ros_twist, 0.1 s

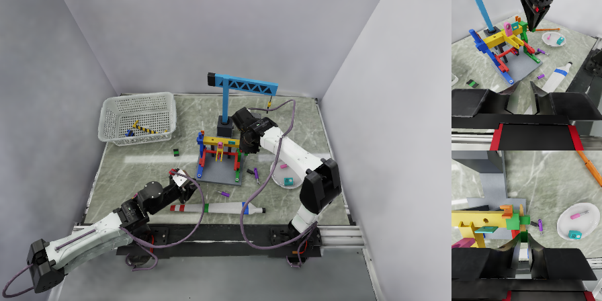R 320 -110 151, 44 -2 -90, -11 -99 -3, 15. L 170 95 158, 64 -74 -22, -76 -65 1, 25. Camera -150 -2 952, 50 -2 -86, 0 -100 2

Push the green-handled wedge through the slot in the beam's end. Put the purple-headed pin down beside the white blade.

right_twist: {linear: {x: -0.045, y: -0.014, z: -0.018}, angular: {x: -0.09, y: 0.21, z: 0.06}}
right_gripper: {position: 0.029}
left_twist: {linear: {x: 0.000, y: 0.000, z: 0.000}, angular: {x: 0.00, y: 0.00, z: 0.00}}
left_gripper: {position: 0.024}
